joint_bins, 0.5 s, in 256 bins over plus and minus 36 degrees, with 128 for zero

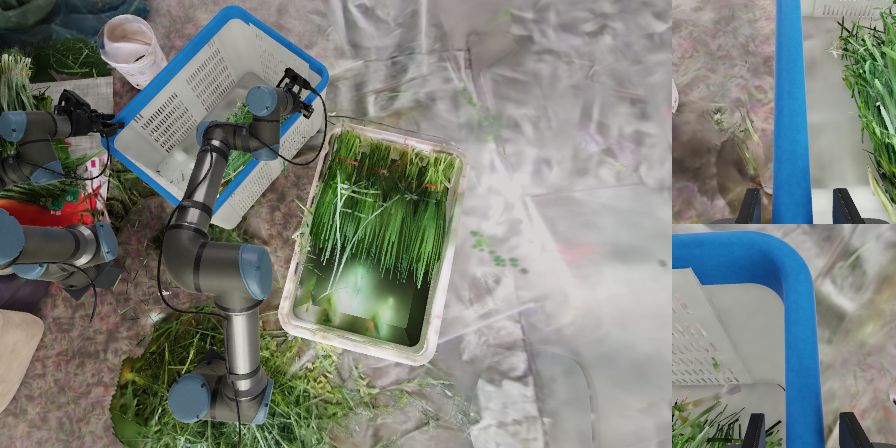R joints -57 -139 -60 -42 76 30, 867 25 338, 54 4 -84, 0 -100 -5, 44. L joints -35 -81 -143 -24 59 48, 446 464 335, 61 -5 -79, -1 -100 5, 44. Camera 398 -472 1537, 17 14 -98, 61 -79 0

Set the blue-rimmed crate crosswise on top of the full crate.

128 126 128 129 128 128 129 128 126 127 131 128 128 129
